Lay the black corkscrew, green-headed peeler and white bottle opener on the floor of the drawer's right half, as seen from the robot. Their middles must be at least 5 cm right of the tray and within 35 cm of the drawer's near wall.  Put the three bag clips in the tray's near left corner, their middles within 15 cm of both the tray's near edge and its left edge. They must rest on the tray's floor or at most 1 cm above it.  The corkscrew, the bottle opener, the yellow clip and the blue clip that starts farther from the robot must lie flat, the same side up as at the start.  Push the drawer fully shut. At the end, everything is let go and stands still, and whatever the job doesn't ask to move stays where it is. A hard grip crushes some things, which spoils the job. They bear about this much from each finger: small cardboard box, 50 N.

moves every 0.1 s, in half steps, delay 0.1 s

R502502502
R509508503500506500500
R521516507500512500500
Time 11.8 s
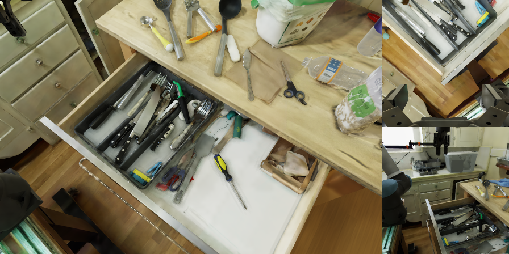C562 R422576347496600500515501401085

R534528511500522500500
R549542516498530500500
R564558520498540500500
R577572522498550500500
R589586524498558500500
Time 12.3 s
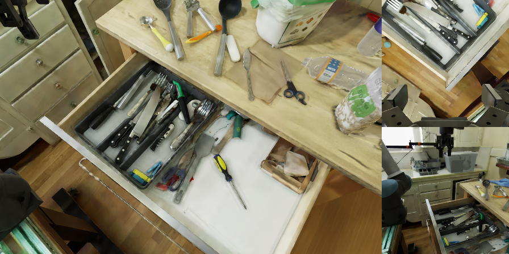C562 R429581349496600501501501400085

R597600525498566500500
R603612524496572501500
R607624521496578501500
R610636518496584501500
R610646514496588501500
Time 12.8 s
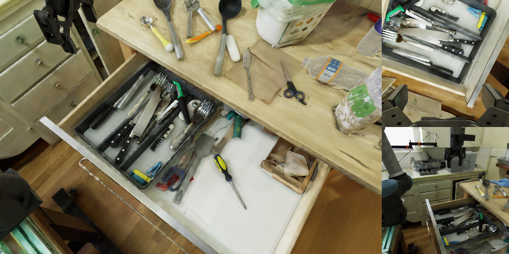C562 R444596353497600501466500406085

R607656511496592501500
R602664506496596501500
R597670500498598498500
R588674496498600498500
R582676491498602498500
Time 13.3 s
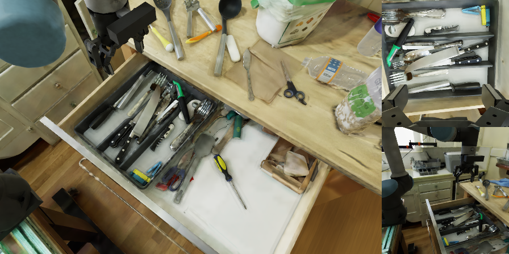C562 R460619355498600501426499433085

R571678486498602500500
R562676482498600500500
R551674477498600500500
R540670473498598500500
R532664471498594500500
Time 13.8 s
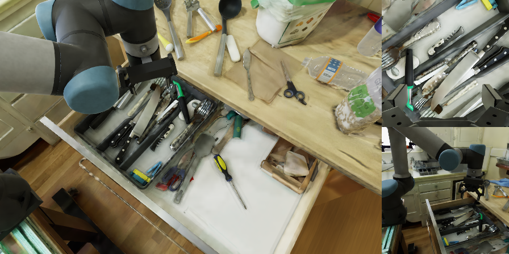C562 R471644353499600501402499479085

R521656470498592500500
R515648469498586500500
R507636468498582500500
R501626469498576500500
R497614470498570500500
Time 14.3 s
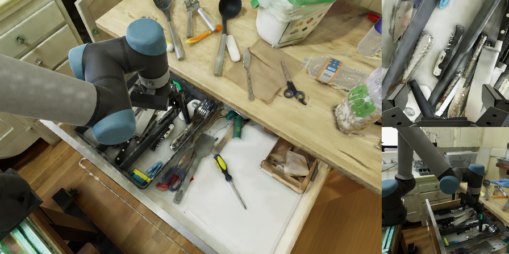C562 R474666349500600500403500524085

R493600471498564500500
R492586473500556500500
R490572477500546500500
R489558482500536500500
R490542486500526502500
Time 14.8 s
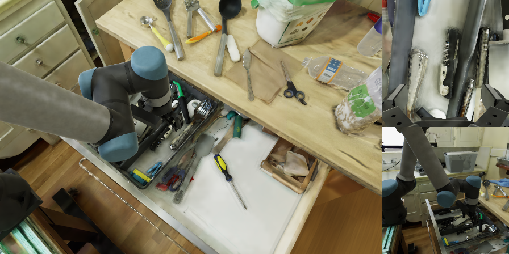C562 R474679346501600500414500551085

R492528489500516502500
R493518493498510502500
R495512495
R495508497
R495506497
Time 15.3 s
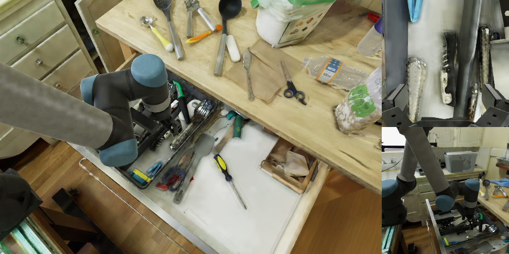C562 R473682345500600500418500557085

R495504497
R496502499
hold
hold
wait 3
R500512500502500500460
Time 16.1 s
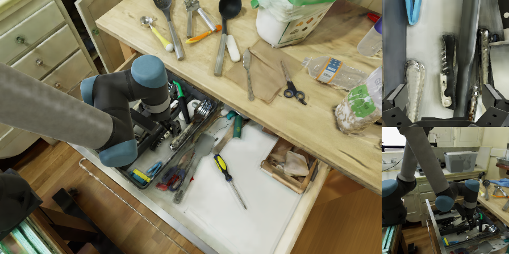C562 R473682344500600499418500558085

R500522502502500500460
R500532502502500500460
R502536502
R502536502500500500460
R502534502500500500472
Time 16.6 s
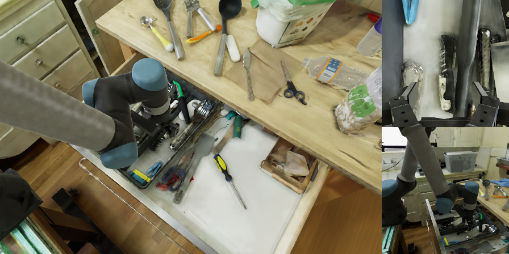C562 R472686345500600500418500558048

R502532502500502500486
R502528502500502498489
R502526502500502498494
R502522502
R502520502
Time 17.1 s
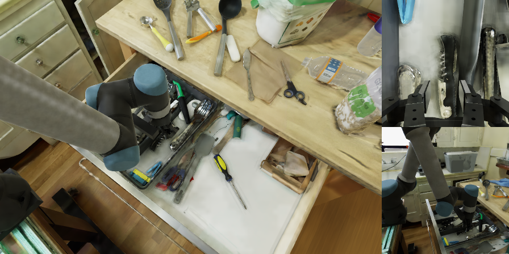C562 R472691345500600500419500558034

R502520502
R502518502
R502514502
R502512502
R504510501
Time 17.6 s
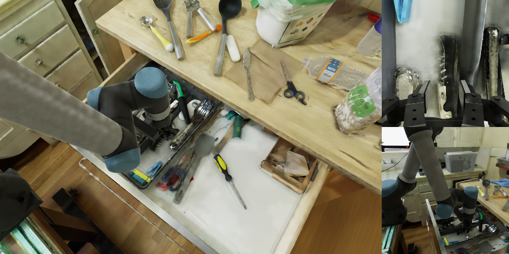C562 R472693345500600499419500558034

R504510501
R504510501
R504506501
R506506501
R506506501
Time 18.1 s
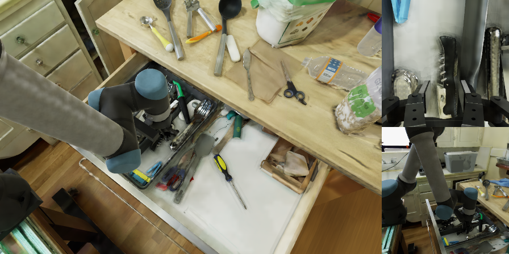C562 R472695345500600499419500558034

R508506499
R508504499
R508504499
R508504499
R510506498
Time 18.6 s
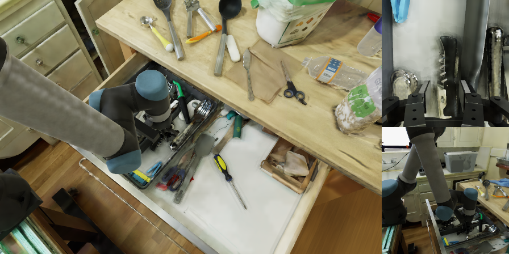C562 R472695344500600499419500558034

R510504498
R510506498
R508506499
R508506497
R508504499
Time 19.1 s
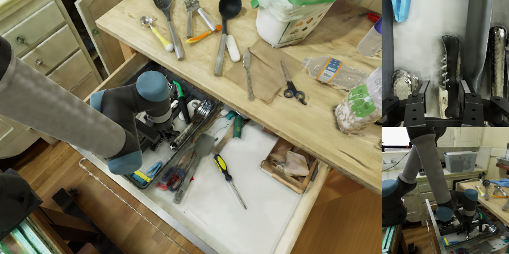C562 R473696344500600499419500558034

R506504499
R506502499
R506502499
R506500499
R504500499
R504500499
hold
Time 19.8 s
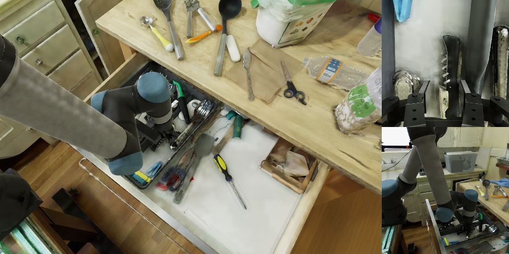C562 R474697344500600499419500558034

hold
hold
hold
hold
hold
R500500500500500500466
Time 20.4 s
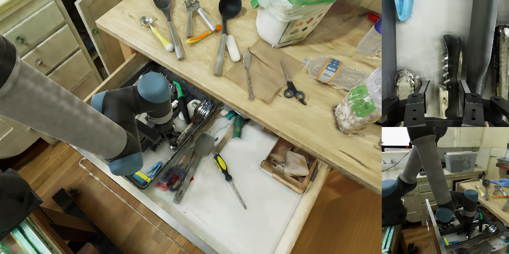C562 R474697344500600500419500558034

R500500500500500500466
R500500500500500500466
hold
R500500500500500500475
R498500500500500500478
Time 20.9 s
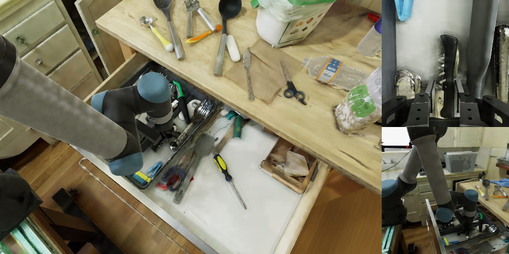C562 R474697344500600500419500558023

R500500500500500500478
R500500500500500500478
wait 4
R500454500
R500410500
R498366500
R498338500
R498366500
R498404500
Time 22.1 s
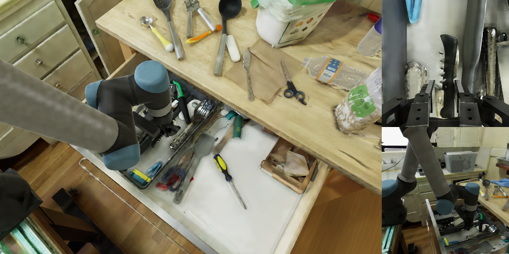C562 R474682344500600499419500558023

R500442500
R500468502
R500484502
R502490502
R502494502
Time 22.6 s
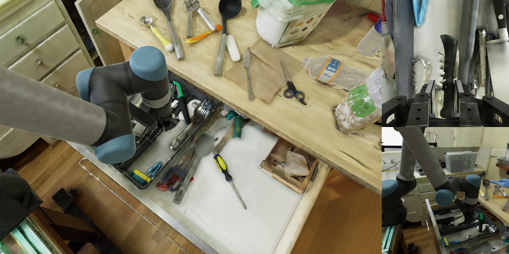C562 R474675344500600500419500558023

hold
hold
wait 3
R519508481
R569526428
R630552351
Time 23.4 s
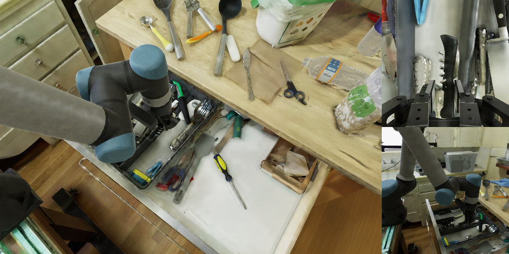C562 R475674343500600500419501558023

R680580264500502502490
R654570288
R611556336
R606564304
R598572279
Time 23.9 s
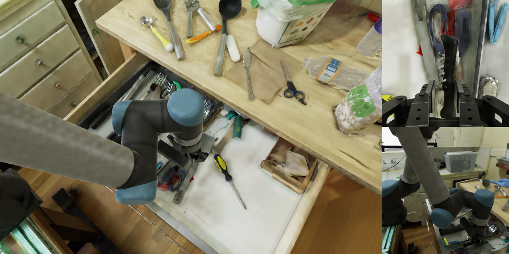C562 R496683316500600500419500559023

R579562313
R563556330
R538540384
R521526428
R509516458
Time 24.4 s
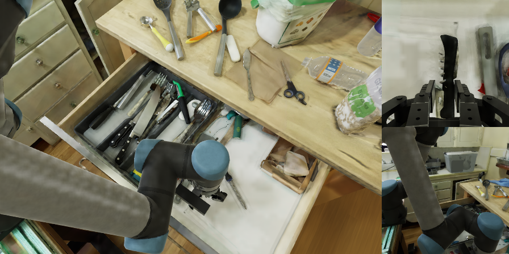C562 R507691292500600500419500559023

R504510477
R502508488
R501506492
R499504496
R500504498
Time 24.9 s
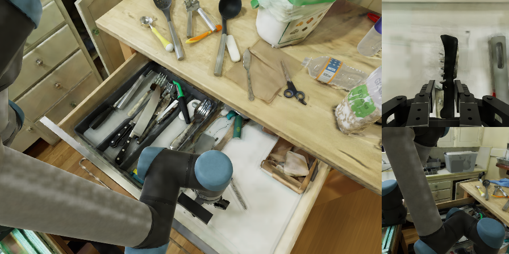C562 R508692290500600500419500559023

R498502500
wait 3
R498504500
R498508500
R498512500
R498516502
R498516500
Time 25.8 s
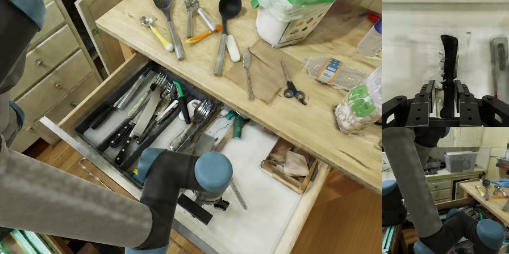C562 R508693289500600500419500559023

R498516502
R498516500
R498514500
R500512500
R500510500
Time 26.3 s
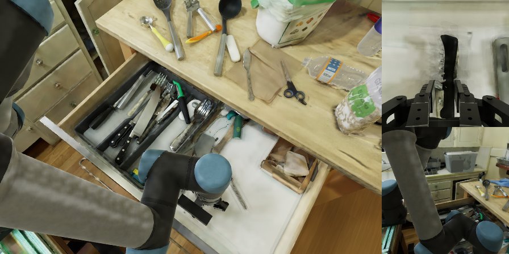C562 R507695289500600500419500559023

R500510500
R500510500
R500508500
R500508500
R500508500
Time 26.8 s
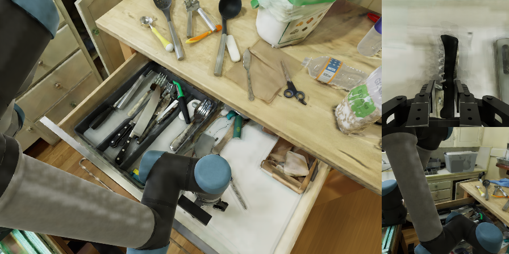C562 R507697289499600500419500559023

R500508500
R500508500
R500508500
R500508500
R500508500
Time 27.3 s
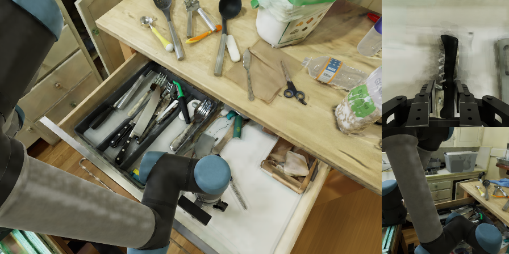C562 R507698289499600500419500559023

R500506500
R502504500
R502502500
hold
hold
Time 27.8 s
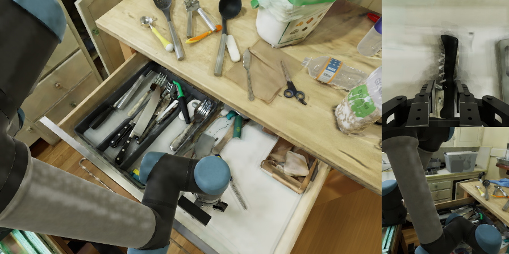C562 R507698289499600500419500559023

hold
R500500500500502500514
R500500500500502500512
R500500500500502500512
R500500500500500500512
R500500500500500500511
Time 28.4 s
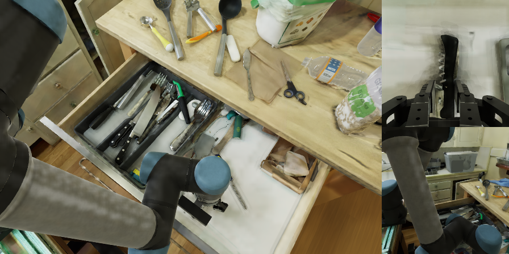C562 R507698289499600500420500560035

hold
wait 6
R500454502
R500410502
R500366500
R498336500
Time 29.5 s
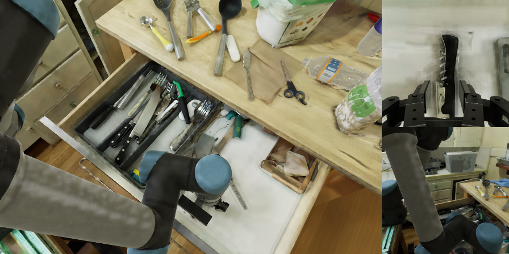C562 R508693289499600500420500559034

R498364500
R498402500
R500440500
R500468500
R500482500
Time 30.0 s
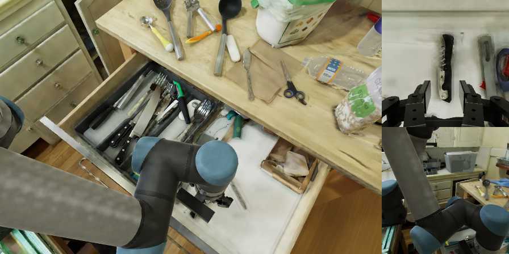C562 R507677289499600500420499559034

R500488500
R502492500
R502496500
hold
hold
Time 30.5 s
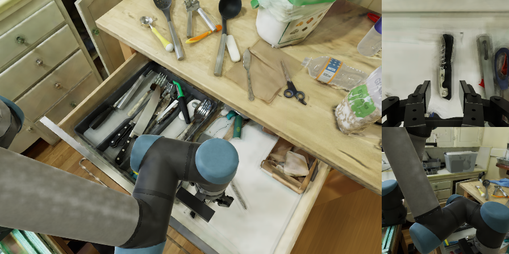C562 R507676289499600500420500559034

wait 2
R498506514504494497500
R496512551512480496500
R491520607521456491500
R479526668534432486500
R465528721543408479500
R447526756550394474500
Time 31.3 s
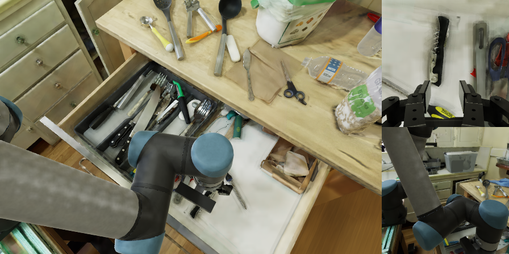C562 R507677303503599510410499543034

R453520708541414477500
R439514711542412475500
R431506700540414473500
R427502688540420473500
R436500654533432476500
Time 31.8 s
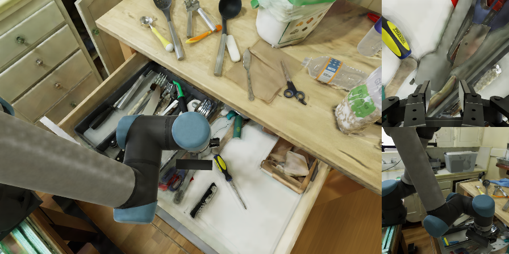C562 R499679335506594534400508497034

R451500607524454484500
R466502564515472491500
R480504536508486497500
R487504518504492499500
R491506510
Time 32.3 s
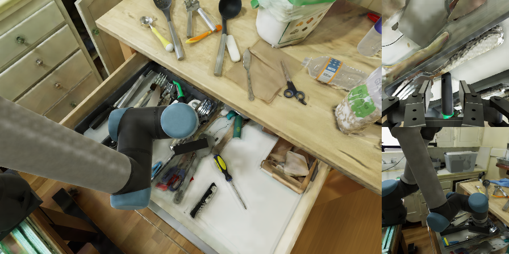C562 R494678348505590544404516479034

R493506505
R492506503
R494504503
R496502501
hold
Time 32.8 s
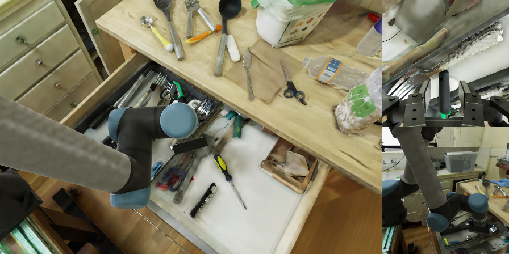C562 R493679348504589545404516478034

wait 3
R501506508
R499514516
R496520527500502500500
R495526533
R495524531
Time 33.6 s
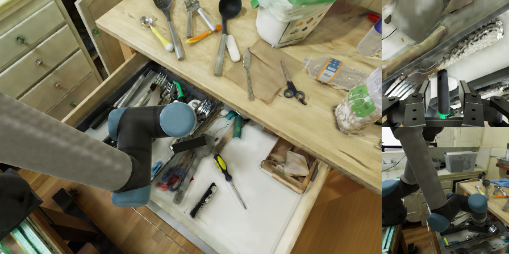C562 R492681351504589545404515478034

R495526533
R495526533500502498500
R496528535
R496528535
R496526535
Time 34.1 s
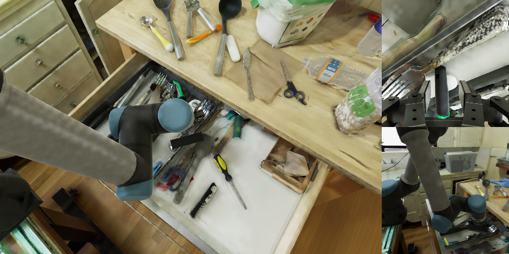C562 R491685356505589545403516479034

R499522533
R501520530
R505518528
R506516525
R508516523
